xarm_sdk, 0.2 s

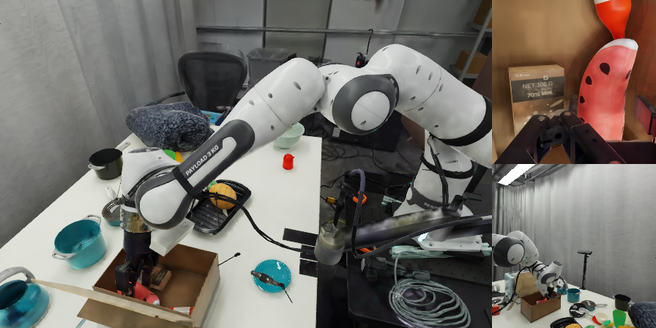R 695 390 46, 1 42 -91, 3 91 42, 60. Camera 352 686 686, 20 -79 -58, -97 -25 0
arm.set_servo_cartesian([694.5, 389.9, 45.8, 155.1, -0.4, 178.2])
arm.set_gripper_position(579)

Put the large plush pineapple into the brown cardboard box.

arm.set_servo_cartesian([693.3, 388.9, 47.9, 155.1, -0.6, 178.2])
arm.set_gripper_position(581)
